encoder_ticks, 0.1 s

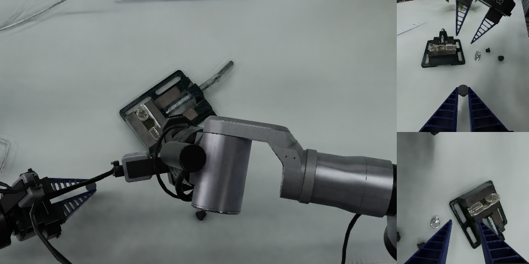R joints -70 -27 69 -90 -50 64 -111, 416 64 82, 27 36 -89, 93 14 34, 45. L joints -30 70 -71 -77 9 -45 48, 354 208 68, 39 -84 -37, -90 -44 5, 18. Camera 189 20 1012, 26 -1 -96, -5 -100 0
1254,1736,2838,1019,1482,2777,788,45,1701,2848,1243,1175,2146,1539,2597,18

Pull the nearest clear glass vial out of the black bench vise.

1196,1780,2853,1100,1438,2804,691,45,1701,2848,1243,1175,2146,1539,2597,12
